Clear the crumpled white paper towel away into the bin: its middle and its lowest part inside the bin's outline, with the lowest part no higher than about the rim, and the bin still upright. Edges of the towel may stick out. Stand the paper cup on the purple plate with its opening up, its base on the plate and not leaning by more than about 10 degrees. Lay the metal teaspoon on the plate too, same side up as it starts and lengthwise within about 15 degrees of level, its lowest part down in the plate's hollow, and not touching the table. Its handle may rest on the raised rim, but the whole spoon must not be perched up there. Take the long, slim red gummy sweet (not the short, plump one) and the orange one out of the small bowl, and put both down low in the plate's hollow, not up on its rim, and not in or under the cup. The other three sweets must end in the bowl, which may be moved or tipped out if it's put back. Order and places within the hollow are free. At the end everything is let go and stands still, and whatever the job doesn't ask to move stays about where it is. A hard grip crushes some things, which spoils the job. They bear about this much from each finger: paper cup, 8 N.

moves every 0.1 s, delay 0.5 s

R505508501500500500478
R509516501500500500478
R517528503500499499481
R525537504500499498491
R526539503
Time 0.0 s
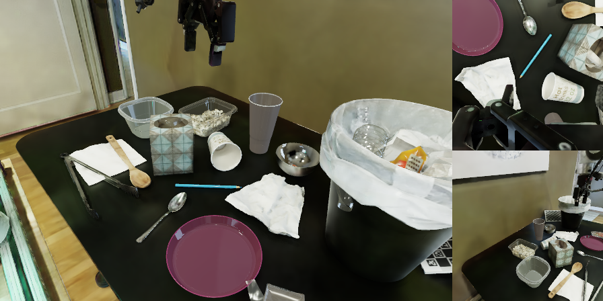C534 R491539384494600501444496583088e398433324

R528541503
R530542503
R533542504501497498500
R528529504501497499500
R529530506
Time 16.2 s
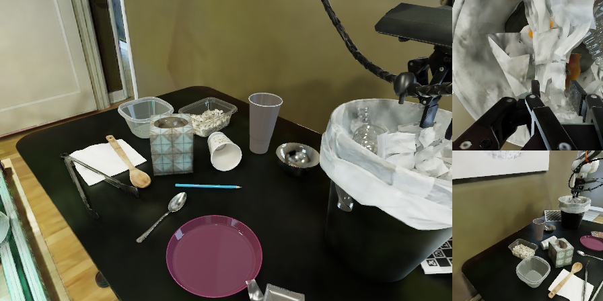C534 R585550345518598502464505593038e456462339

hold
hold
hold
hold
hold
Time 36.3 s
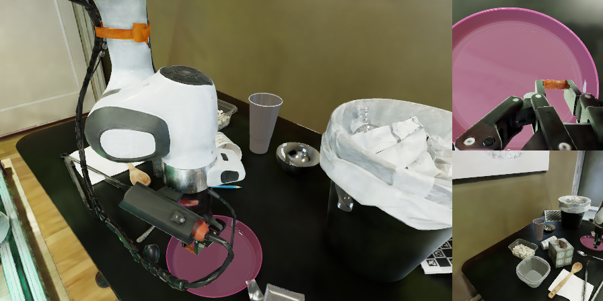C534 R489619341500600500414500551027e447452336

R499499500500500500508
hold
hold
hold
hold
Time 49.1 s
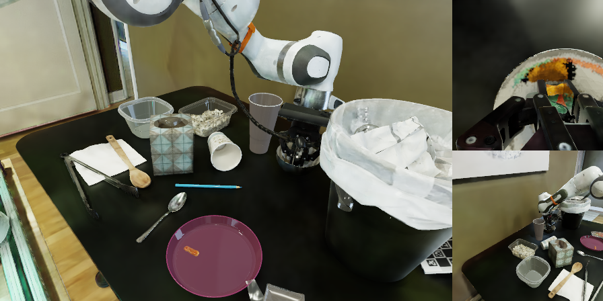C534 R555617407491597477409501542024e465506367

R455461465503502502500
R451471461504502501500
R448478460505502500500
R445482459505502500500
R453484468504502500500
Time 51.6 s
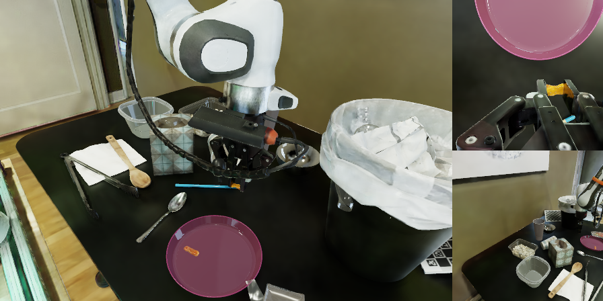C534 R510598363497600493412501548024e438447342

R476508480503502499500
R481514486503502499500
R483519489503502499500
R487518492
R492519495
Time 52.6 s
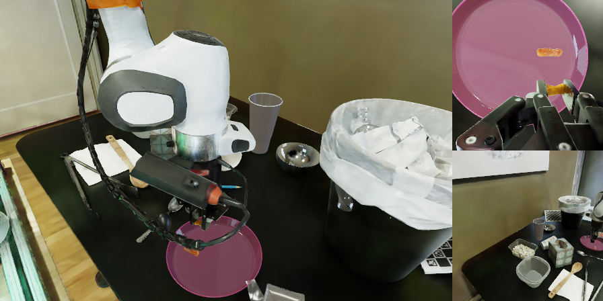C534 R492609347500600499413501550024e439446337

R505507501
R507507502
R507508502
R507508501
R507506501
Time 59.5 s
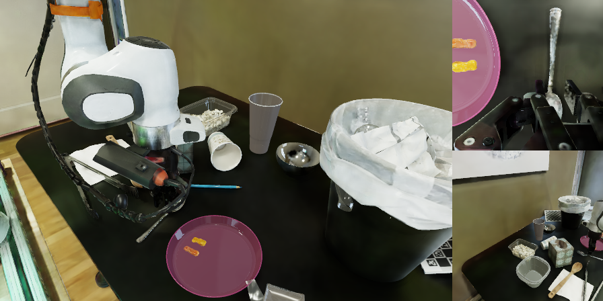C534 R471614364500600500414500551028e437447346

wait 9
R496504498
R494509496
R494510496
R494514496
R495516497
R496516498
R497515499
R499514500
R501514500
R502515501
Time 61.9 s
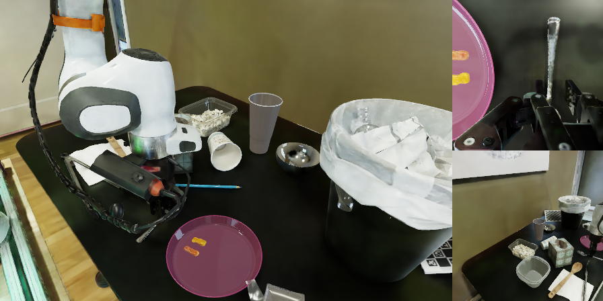C534 R469619362499600500414499551028e441450348

R503506501500500498486
R502505501500500499495
R500505500
R500505500
R500505500
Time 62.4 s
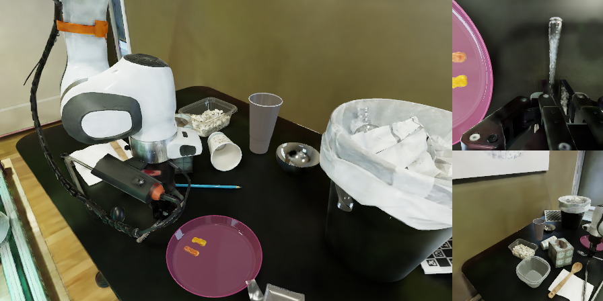C534 R469621362499600500414499551010e443452349

R500505500
R499505500
R499505500
R499505500
R499505499
R499505499
R499505499
R499505499
R499505499
R499505499
R499505499
R499505499
R500495499
R500486499
R502465497
R505445495
R513440486
R520441477
R522449469
R524465462
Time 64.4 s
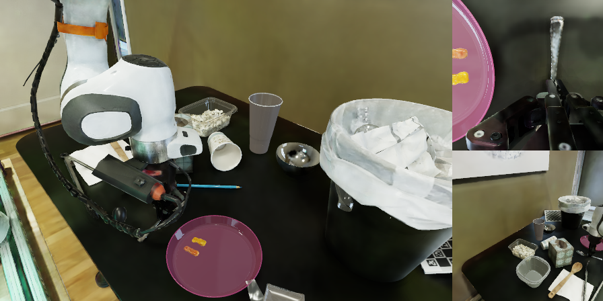C534 R470621363500600500414500551004e442452348

R526477459
R530486460
R523490470499498502496
R525495472500497502496
R527499472500497502496
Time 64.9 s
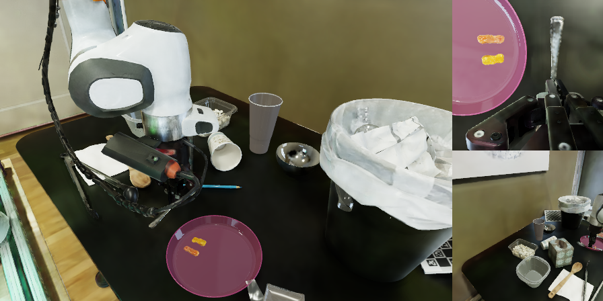C534 R479606359501600500415501553004e432443341

R531502469500498503496
R524503476500499503496
R517515483500499503496
R510524490500499503496
R506530494500499503496
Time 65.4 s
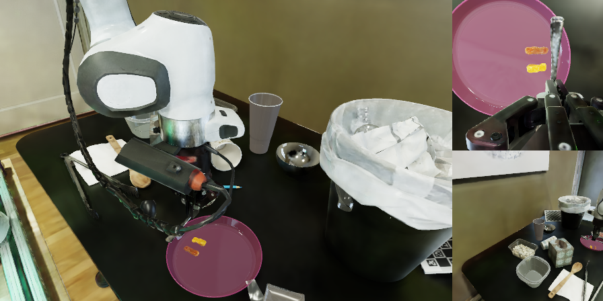C534 R489602348502600500415502552004e431442335

R505524496
R505522497
R505518498
R505515499
R504512499
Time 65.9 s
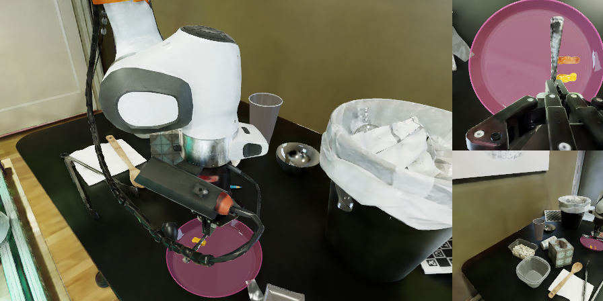C534 R497607340501600499414501552004e438445333

R504509500
R503507500
R503506500
R503506500
R503506499
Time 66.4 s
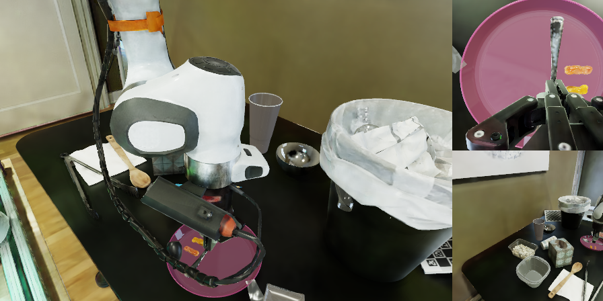C534 R497616339499600498414500551004e446451335

R503503499
R503501499
R502501499
R502501499
R502501499
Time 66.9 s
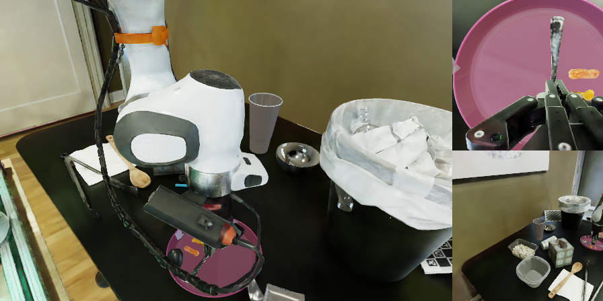C534 R497620339499600498414500551004e450454335

R502501499
R502501499
R502501499
R502501499501499500514
R502501499501499500513
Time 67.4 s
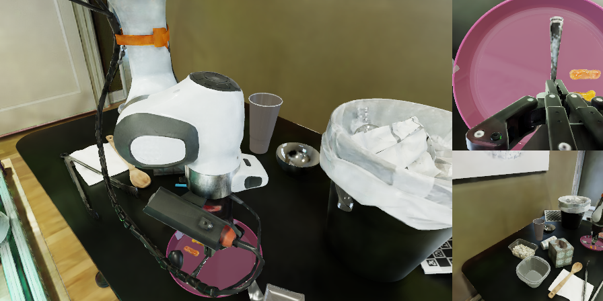C534 R498620339500600499414500551004e451455335

R502500499501499500511
R502499499
R501498500
R500498500
R499498501
R499498501
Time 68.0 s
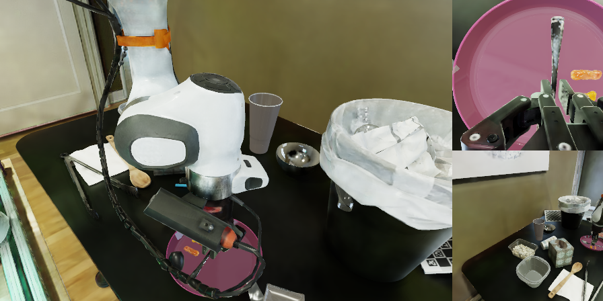C534 R498621339500600499414500551016e451455334

R499498501
R499498501
R499498500
R499498500
R499498500
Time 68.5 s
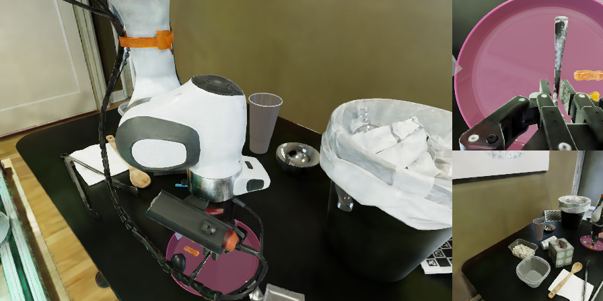C534 R498621339500600500414500550018e451455334

R499488500
R499478500
R500458506501499500540
R497442512501497501540
R496444525503493502540
R494452535504490503540
R493464541505488504540
R492478530504491504540
R495486530504491504533
R499490532505490504524
R503491539506488504515
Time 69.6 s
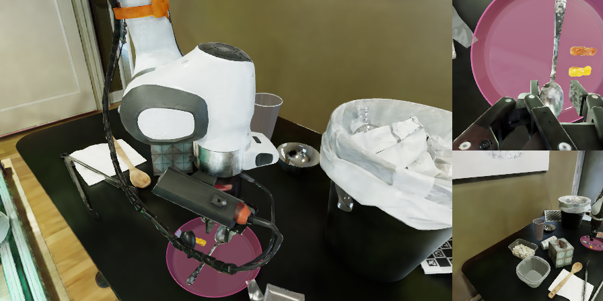C534 R502609344501600502412500547043e443449333

R503492532505490504507
R505492534505490504500
R505493537505489504500
R506494542506488505500
R505497535505490504500
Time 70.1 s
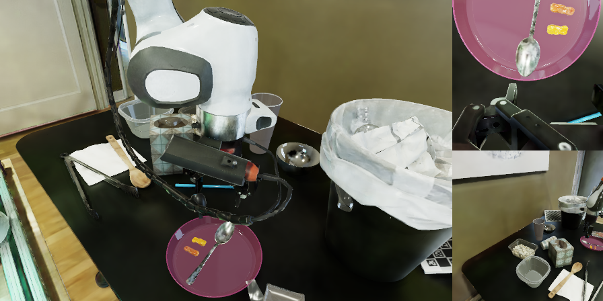C534 R501601359498600509406495535085e437444334

R506498536505490505500
R506498538505489505500
R507497543506487505500
R507498535505490504500
R507498537505490505500
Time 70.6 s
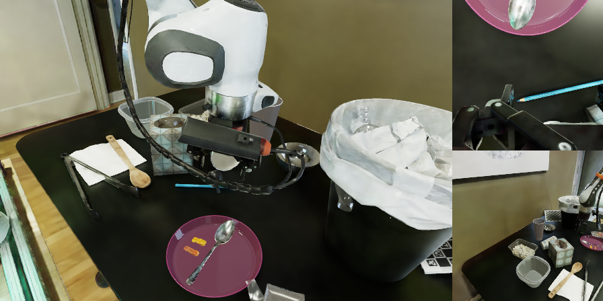C534 R502597374495599515403492521088e437445335

R507498538505489505500
R507497544506487505500
R506498536505490505500
R506499538505490505500
R506500540505489505500
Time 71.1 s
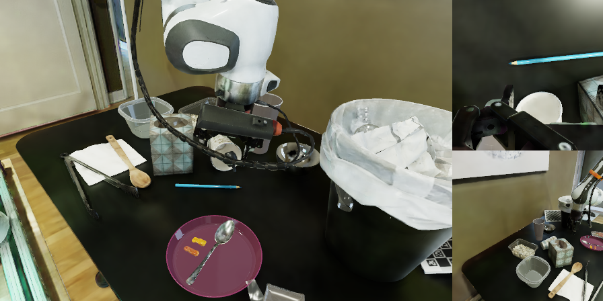C534 R504594388490597520401489507088e439447337

R506500544506488505500
R505502537505490504500
R503509531503492504500
R501516525502494504500
R499519521501494504500
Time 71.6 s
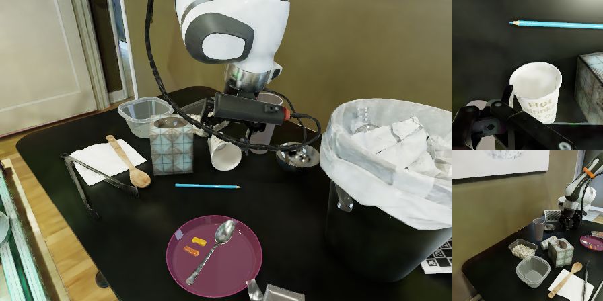C534 R506591402485596525401486492088e443450338

R499519518501495503500
R499517515500496503500
R500515510500497502500
R500514507499498501500
R500514505
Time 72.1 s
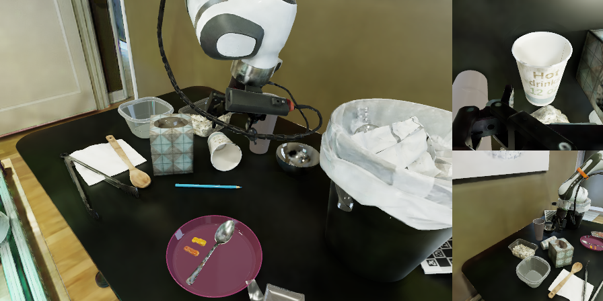C534 R507592414480594529403485482088e448454340

R500514504
R500515504
R501514503
R502512502
R504510501
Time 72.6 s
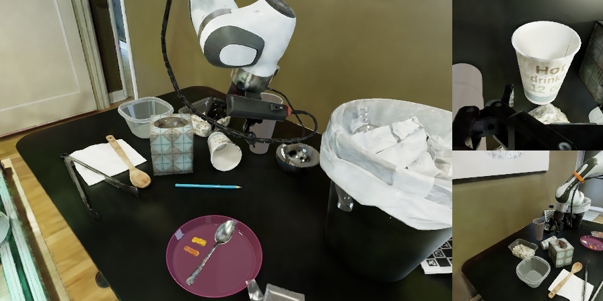C534 R506596419477593530404483478088e452458342

R504508500
R505507499
R504507499
R503505498
R502503499
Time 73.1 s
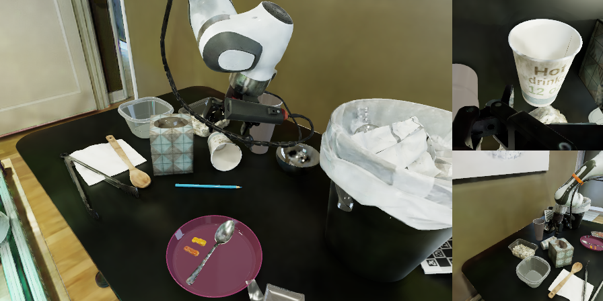C534 R504598420476592530404483478088e453460343

hold
hold
hold
hold
hold
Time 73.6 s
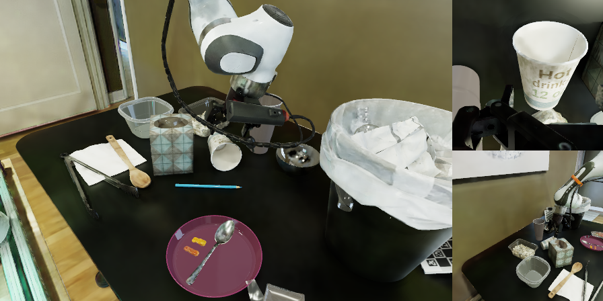C534 R505600420477593529404483477088e454461344

hold
hold
hold
hold
hold
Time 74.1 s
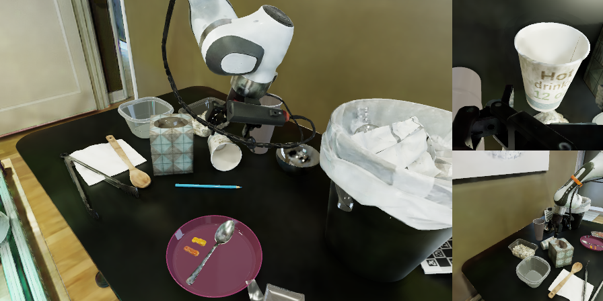C534 R506600420477593529404483477088e454461344

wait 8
R497506501500499501500
R495513504
R493522507
R492529509
R494528508
R497528508
R499526507
R501524507
R502521507
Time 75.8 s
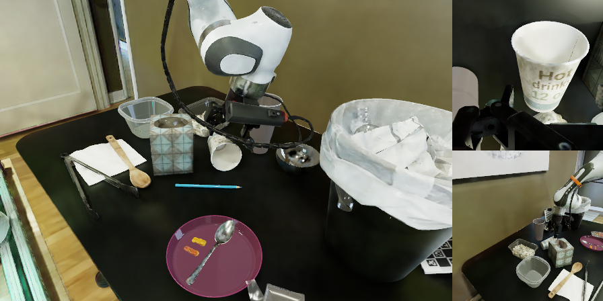C534 R504602421476593528404483477088e455462345

R504518507
R504517507
R504516507
R504517507
R504517507
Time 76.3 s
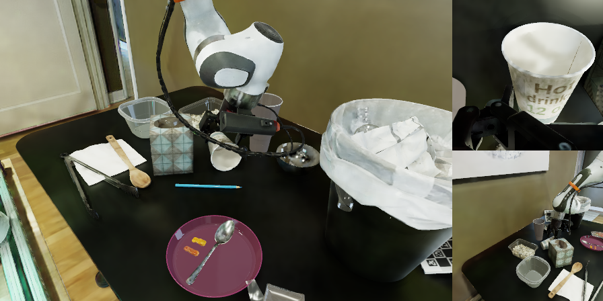C534 R501608423476593528405482476088e457465347

R504515506
R505513506
R505511505
R506509505
R506509504
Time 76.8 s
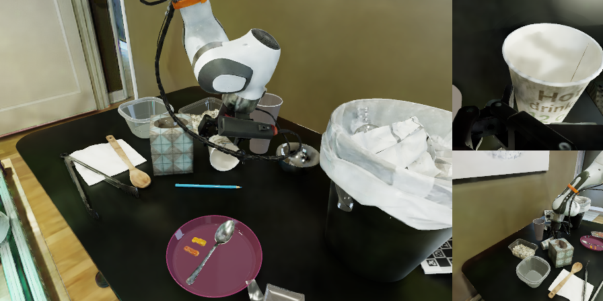C534 R500612424476593528405482476088e458467348

R505509504
R504508504
R503507503
R502504502
hold
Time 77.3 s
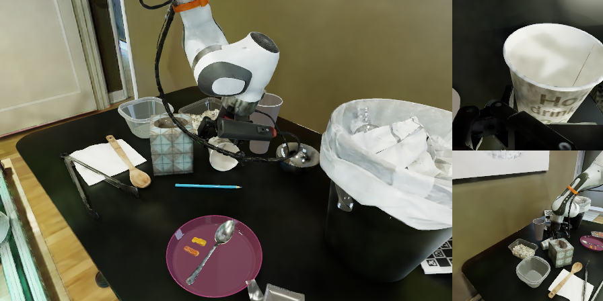C534 R500613424475593528405482476088e459469348

hold
R500497499
R499497499
R499497499
R498498499
